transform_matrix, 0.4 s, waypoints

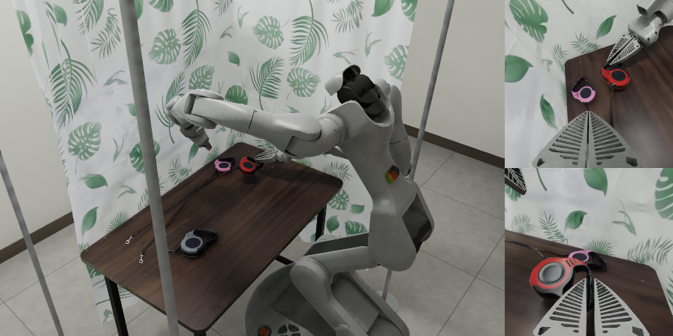R 508 -221 76, 85 26 -45, 33 -94 8, 10. L 602 -2 209, 13 -57 -81, -95 16 -26, 0. Camera -562 1275 1283, 49 -66 -56, -81 -59 0
right matrix: 0.399 0.332 0.855 0.508 0.220 -0.940 0.262 -0.221 0.890 0.084 -0.448 0.076; gripper: 0.010
left matrix: -0.278 -0.952 0.129 0.602 -0.805 0.157 -0.573 -0.002 0.525 -0.263 -0.810 0.209; gripper: 0.000

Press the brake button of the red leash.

right matrix: 0.215 0.418 0.883 0.515 0.271 -0.894 0.358 -0.179 0.938 0.162 -0.306 0.091; gripper: 0.000
left matrix: -0.291 -0.955 0.062 0.580 -0.817 0.214 -0.536 -0.056 0.498 -0.207 -0.842 0.184
